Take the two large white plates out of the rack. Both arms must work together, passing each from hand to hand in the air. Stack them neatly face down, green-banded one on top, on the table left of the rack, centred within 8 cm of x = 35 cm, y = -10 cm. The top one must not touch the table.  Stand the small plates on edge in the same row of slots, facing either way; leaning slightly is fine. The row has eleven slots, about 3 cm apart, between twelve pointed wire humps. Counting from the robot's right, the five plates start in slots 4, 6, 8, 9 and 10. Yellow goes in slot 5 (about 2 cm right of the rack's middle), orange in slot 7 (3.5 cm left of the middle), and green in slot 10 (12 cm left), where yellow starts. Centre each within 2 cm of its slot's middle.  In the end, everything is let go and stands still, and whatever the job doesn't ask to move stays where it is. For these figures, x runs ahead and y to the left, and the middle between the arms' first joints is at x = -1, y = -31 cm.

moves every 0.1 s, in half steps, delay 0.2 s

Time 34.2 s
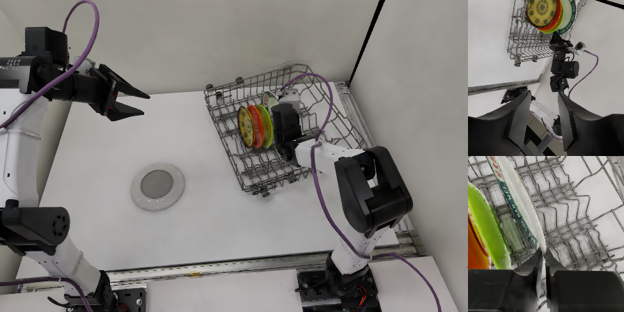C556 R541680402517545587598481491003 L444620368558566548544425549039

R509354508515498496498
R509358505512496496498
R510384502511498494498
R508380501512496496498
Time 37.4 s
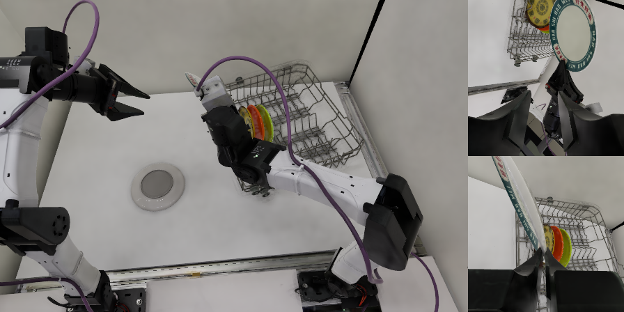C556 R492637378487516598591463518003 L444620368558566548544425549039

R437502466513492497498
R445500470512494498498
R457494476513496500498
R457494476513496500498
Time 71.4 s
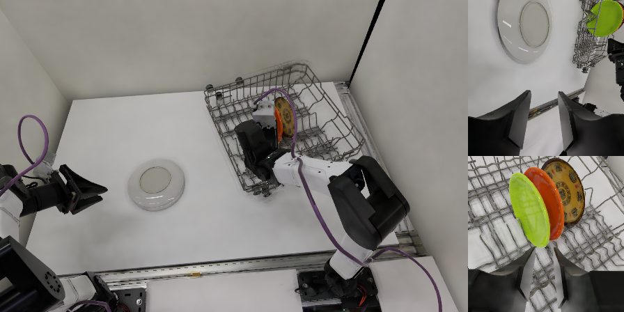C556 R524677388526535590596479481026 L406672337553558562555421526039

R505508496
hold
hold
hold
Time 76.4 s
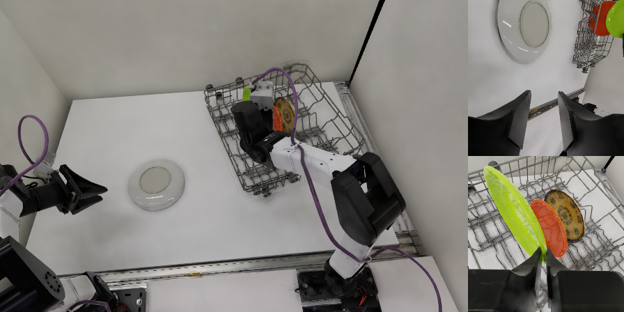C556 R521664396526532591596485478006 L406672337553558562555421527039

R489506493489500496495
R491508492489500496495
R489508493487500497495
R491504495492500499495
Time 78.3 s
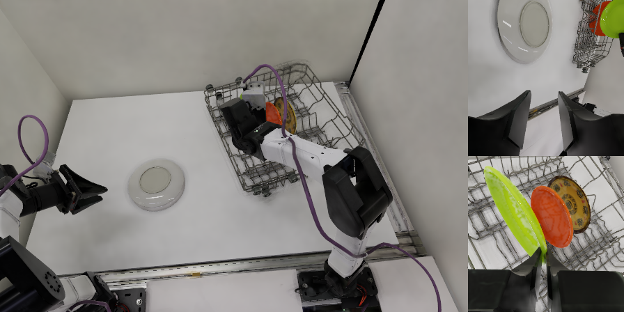C556 R517667394527541587596479480006 L406672337553558562555421527039

R489560499496514495495
R496572495495516491495
R503574495498514491495
R506570495499512493495
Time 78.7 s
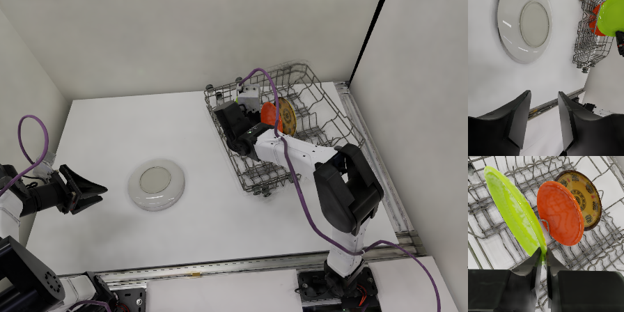C556 R514672395528542586596480478006 L406672337553558562555421527039

R509568495499510493495
R515572493498510491495
R521566491498508488495
R527562489497508487495
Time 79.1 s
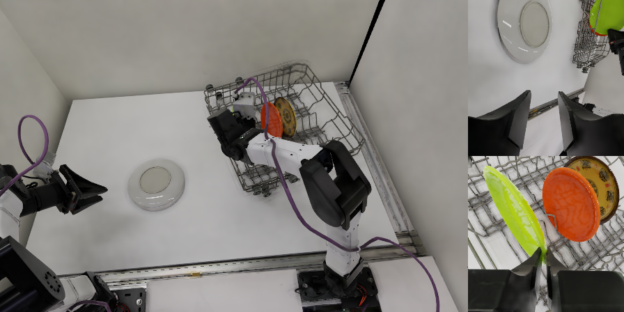C556 R510678395529542586595482476006 L406672337553558562555421527039

R534554488496508485495
R535544490496510485495
R537538488495510484515
R536536487495510484515
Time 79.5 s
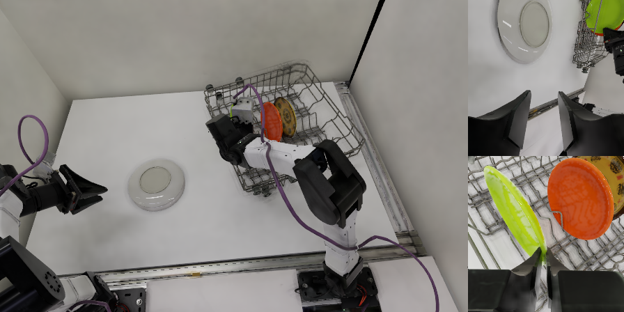C556 R509682395529542586596484476006 L406672337553558562555421527039

R533532481495508484514
R530530476493508485500
R523520461493506485509
R516508446493506485508
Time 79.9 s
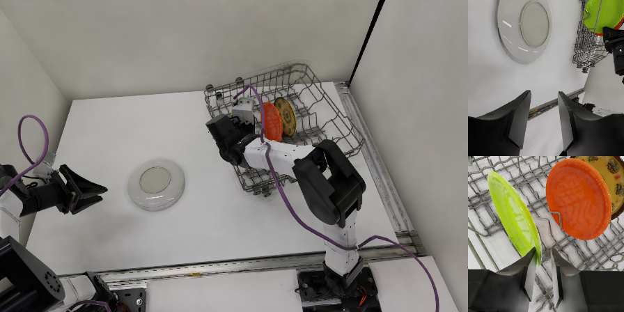C556 R509682395530541586595484474020 L406672337553558562555421527039

R509482431493506485517
R507452420494506487512
R511422424496508488509
R510400433498508491500
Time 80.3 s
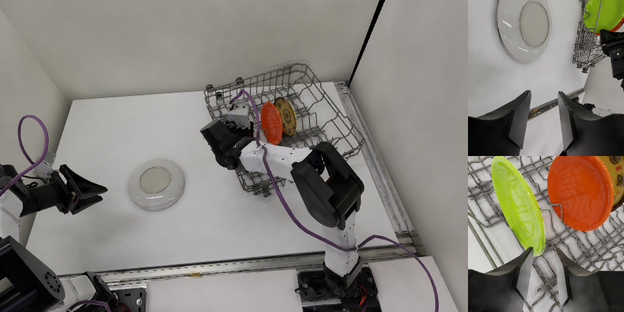C556 R506682388531543585595480476038 L406672337553558562555421527039

R518412449501510492500
R528440455498510488500
R535476467495508484500
R535492477495508484500
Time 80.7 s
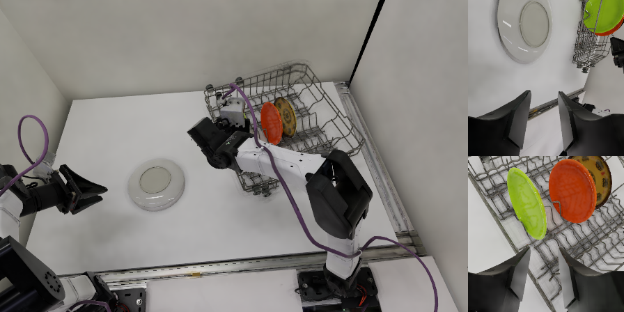C556 R502668381530542586595484475039 L406672337553558562555421527040

R531496485497506487500
R528494490498506488500
R525492493501504489500
R523490494501504489500
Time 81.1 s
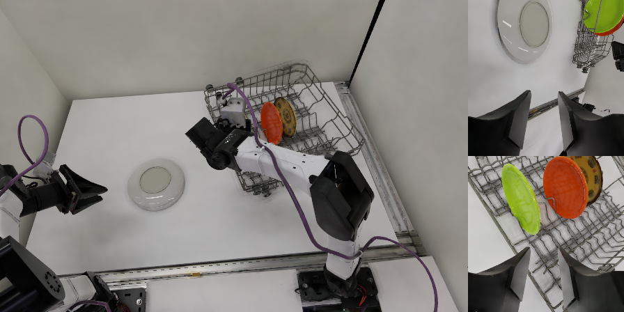C556 R504668379532543584595480475039 L406672337553558562555421527040

R519490495501504492500
R516494495501502494500
R510496497
R506498498
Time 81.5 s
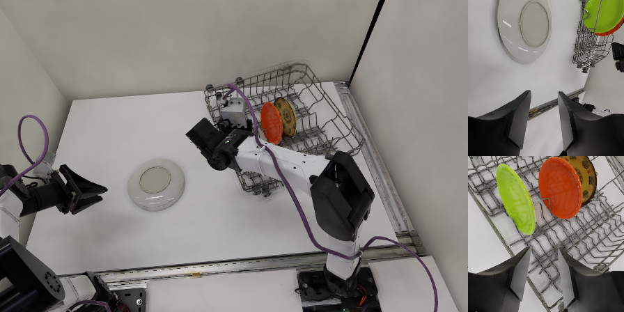C556 R506667378535542584593477473039 L406672337553558562555421527040

R504504499
R502510499
R502512499
R502512499
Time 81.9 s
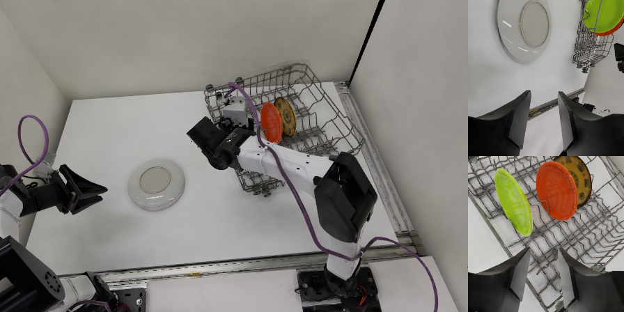C556 R506665378535541584594478472039 L406672337553558562555421527040

R502510499
R500508500
R498506501
R498504501
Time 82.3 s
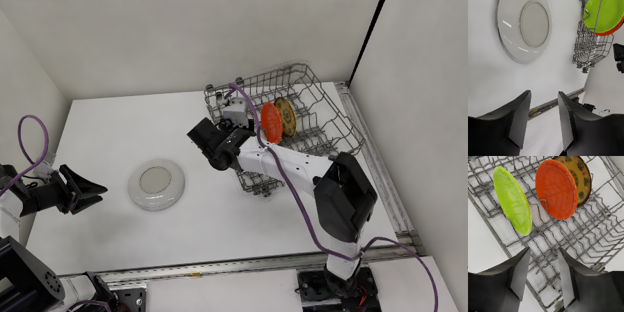C556 R507666378535541584593477472039 L406672337553558562555421527040

R498504501
R498504501
R498504501
hold
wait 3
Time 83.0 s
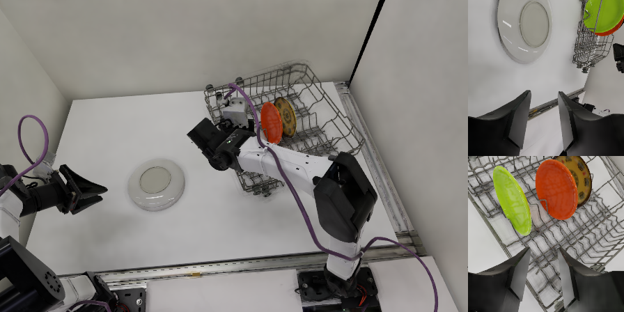C556 R507666378535541584593477473039 L406672337553558562555421527040

R495516507500498500489
R493528513500498500489
R489540519500496500490
R485544523501494502500
R485546525
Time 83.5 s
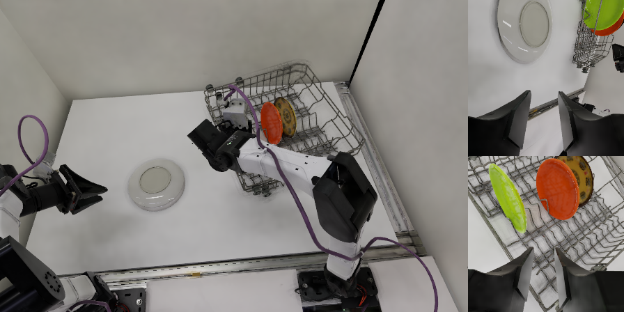C556 R506668378534541585594477473028 L406672337553558562555421527040

R486544524
R485534523500496503500
R487532518
R489530514498494501500
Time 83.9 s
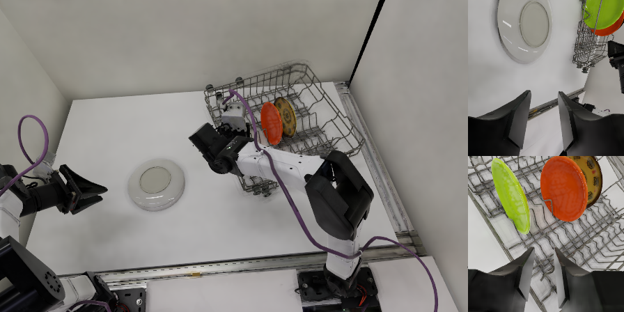C556 R505672381533539586594477474027 L406672337553558562555421527040

R489532514
R490534516497494500500
R489532514
R492528512
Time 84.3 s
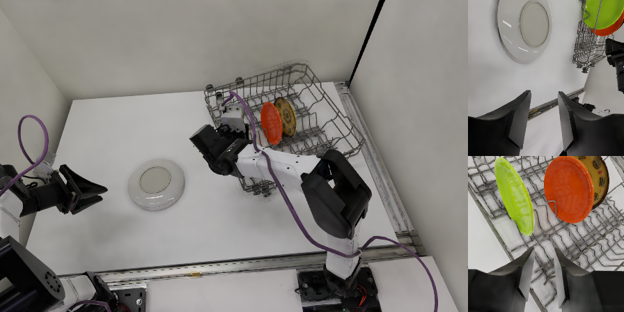C556 R504674382531538587594478476027 L406672337553558562555421527040

R493522508
R495518507
R497518505
R497518505
